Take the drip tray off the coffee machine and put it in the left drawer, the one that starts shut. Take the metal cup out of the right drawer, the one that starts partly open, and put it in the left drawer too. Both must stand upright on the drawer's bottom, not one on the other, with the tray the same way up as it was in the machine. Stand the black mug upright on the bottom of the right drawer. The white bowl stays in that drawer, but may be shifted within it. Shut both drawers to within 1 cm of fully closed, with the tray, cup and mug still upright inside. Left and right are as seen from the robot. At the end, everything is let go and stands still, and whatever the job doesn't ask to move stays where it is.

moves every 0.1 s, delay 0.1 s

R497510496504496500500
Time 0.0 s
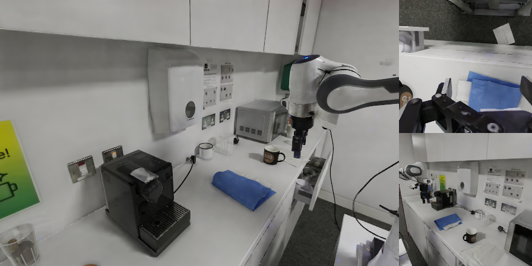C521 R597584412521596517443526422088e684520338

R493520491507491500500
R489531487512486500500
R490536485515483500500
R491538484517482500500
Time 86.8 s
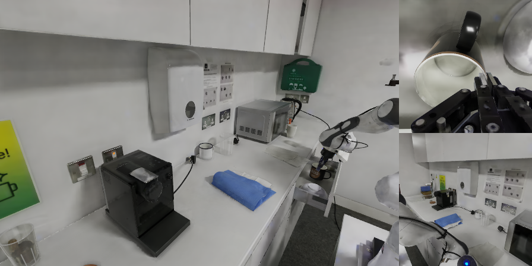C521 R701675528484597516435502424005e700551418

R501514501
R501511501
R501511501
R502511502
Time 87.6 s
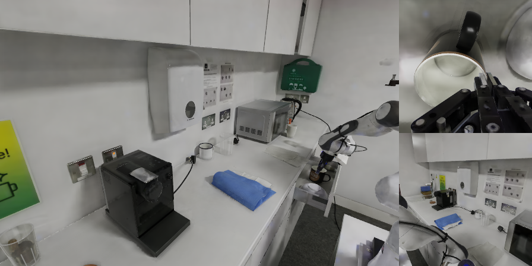C521 R701680528484597516435502424005e700553420

R501506500499499498535
R501506500499499498535
R501506500499499498533e493502505
R500508498499499498523e493502505
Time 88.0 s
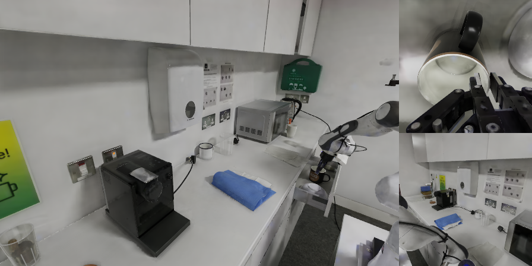C521 R702679529485597517435503424026e700554420

R499508498499499498515
R498506498499499499506
R499503499
hold
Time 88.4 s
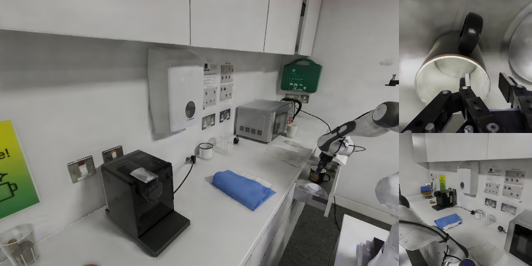C521 R701681528487598516436503423041e699554421

hold
hold
hold
hold
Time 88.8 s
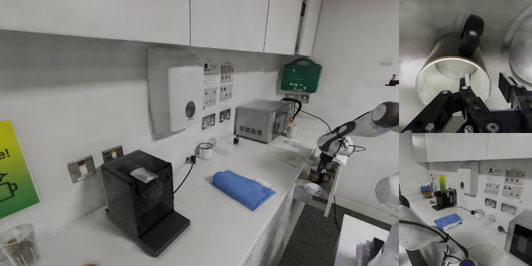C521 R702681528487598516436503424041e699554421

hold
hold
hold
hold
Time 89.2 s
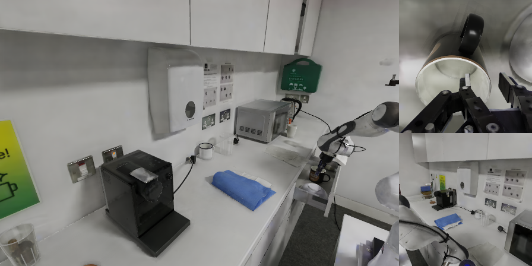C521 R702681528486598516436503424041e698553421

hold
R501488498
R503476496
R505463492500500501500
R506453487
R509451480
R511454474497500502500
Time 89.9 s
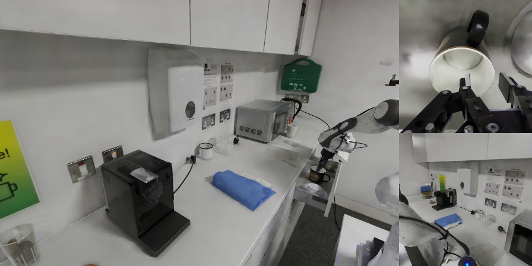C521 R704671530486597518435505424041e698550418

R514462467497500502500
R517468464497500502500
R521476460498499502500
R524481457
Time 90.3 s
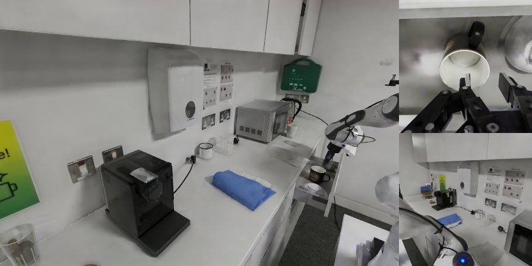C521 R710662525485597518435504424041e699543412

R526486454
R528489452497500501500
R528491452497500502500
R527491452498499502500
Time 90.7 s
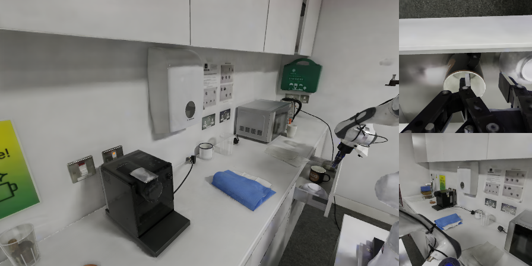C521 R721659515484597518434503425041e702539406

R523497456
R519503460
R509515469
R502525477
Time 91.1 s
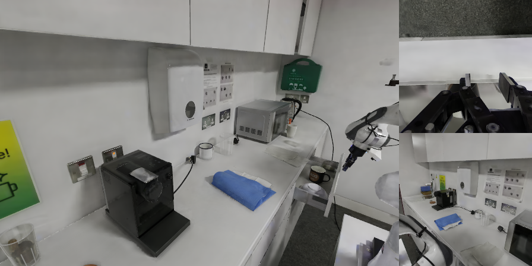C521 R729661506482597517435501424041e704538402

R496529487
R494532494
R494525499501500501500
R493518502
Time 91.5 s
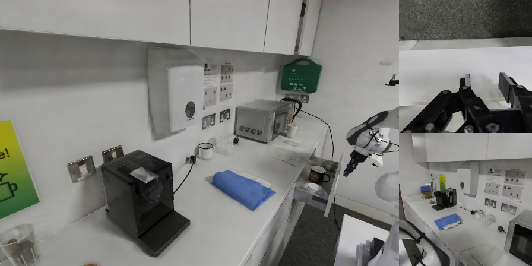C521 R728669503481597516435500424041e706539402

R492509505502500501500
R490503508
R487500511503500501500
R486499512503500502500
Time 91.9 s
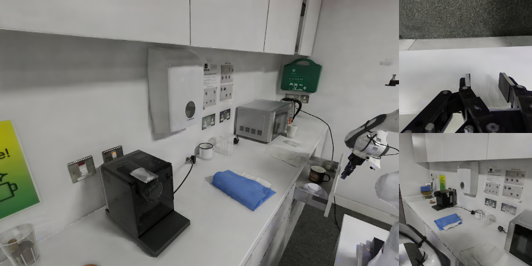C521 R726672504480596517435500424041e707541404

R485499513503500503500
R484500514503500503500
R475500522504500505500
R466499529506501506500
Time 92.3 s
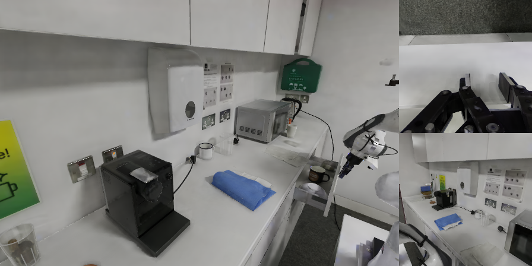C521 R723672506478596518435500424041e707542405

R458499536507501508500
R452499540508501509500
R450499542508500509500
R450499542508500509500
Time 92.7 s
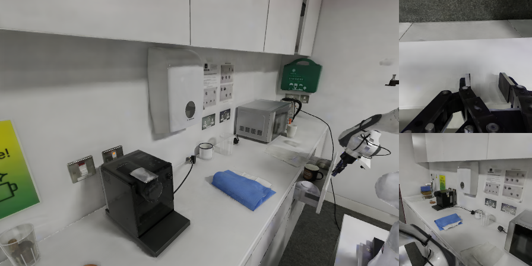C521 R714672514472593523435500424041e708545407

R451498542508500509500
R453498540508501509500
R464498531506501507500
R468498528506500507500
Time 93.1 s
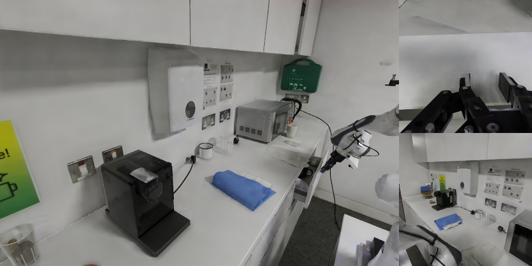C521 R702672524466589529435500424041e709549411

R472497525505500506500
R475497523505500505500e499511510
R478497520504501504500e498509508
R479497519504501504500
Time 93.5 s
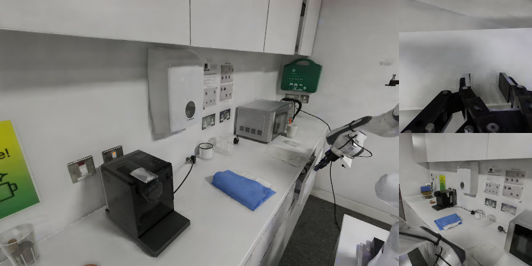C521 R696672529462587532435499424041e709552413

R481497518504500503500
R483497517504500503500
R484497515504500503500
R485497515504501503500
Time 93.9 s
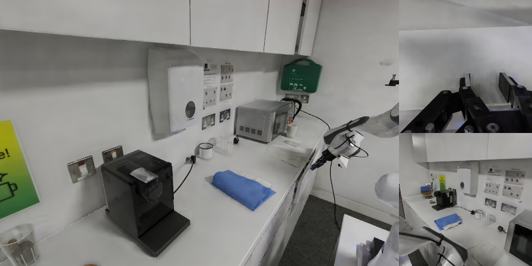C521 R693672532460585533435499424041e709553415

R485497515503501503500
R485496514503501503500
R486496513503501503500
R488496511503500502500
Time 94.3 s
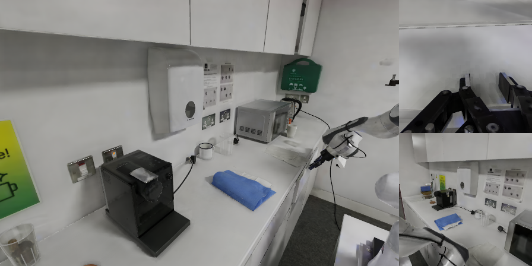C521 R691672533459584534435499424041e709554415

R490496510503500502500
R491496508
R492496508
R493496507
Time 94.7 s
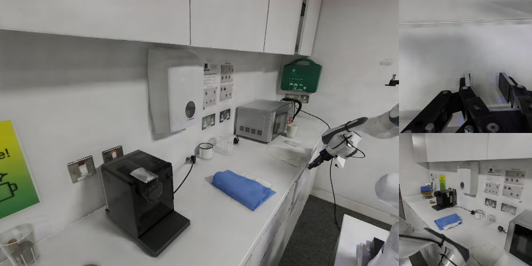C521 R690673534458584535435499424041e709555416

R493496507
R494496506
R496496505
R498496503
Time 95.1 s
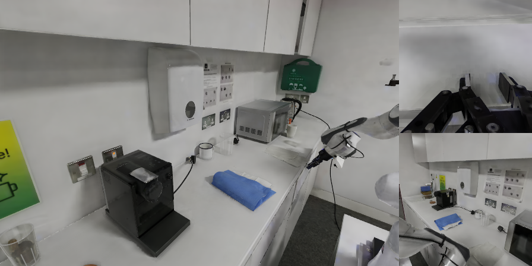C521 R688672536458583536435500424041e710556416

R499497501
R501498499
R502500498
R502500498
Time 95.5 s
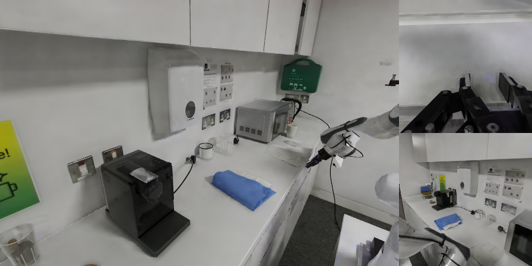C521 R688671537457582537435500424041e710556416

R502501497
R502501497
R509498491
R516495485
R521488478
R522481472
R520473468498499498540
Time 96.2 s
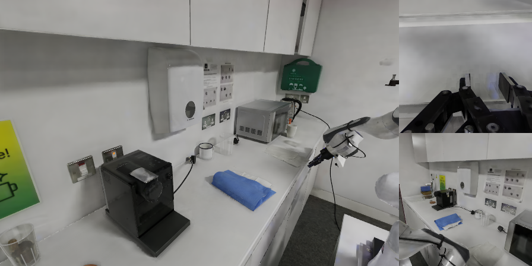C521 R693669536457581539434501425041e712554413

R516467465497499498540
R512465464496498498540
R510467463496498498535
R507478468496498498526
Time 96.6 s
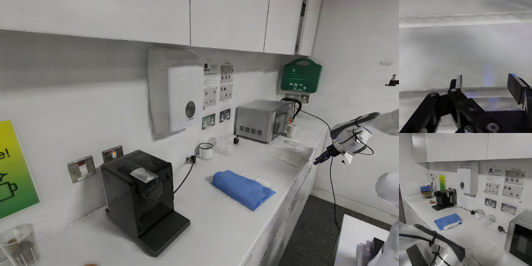C521 R697659531457581540433502426071e713549407

R504489473496498498517
R501497477496498498508
R499501481496498499500
R500500485497498499500
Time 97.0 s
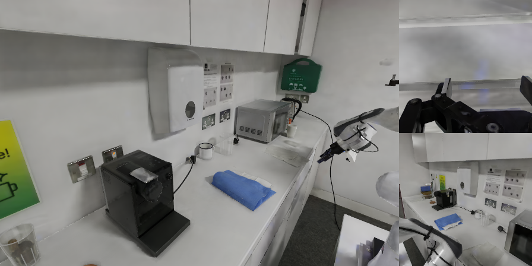C521 R698657527457582539434501425088e712544404

R502499491
R503499495
R503499499
R502500501
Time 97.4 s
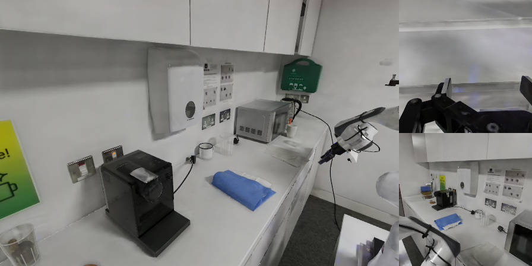C521 R698656524457583537435500424088e711542402

R501501502
R500501502
R500501502
R499501503
R499501503
R499501503
R500501503
